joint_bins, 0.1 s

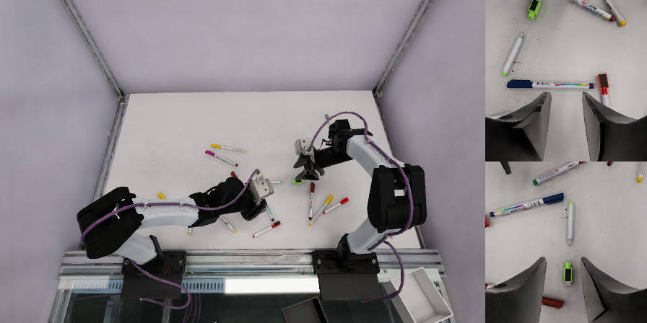R joints 4 93 60 -54 -57 -90, 277 -163 114, -2 84 -54, 100 6 6, 40. L joints -61 84 34 21 6 4, 173 -43 89, 32 -81 -49, -93 -36 -2, 37. Camera -171 6 960, 50 1 -87, 0 -100 -2

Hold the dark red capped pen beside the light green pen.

133 127 134 125 128 130 117 113 127 117 135 118 122 106
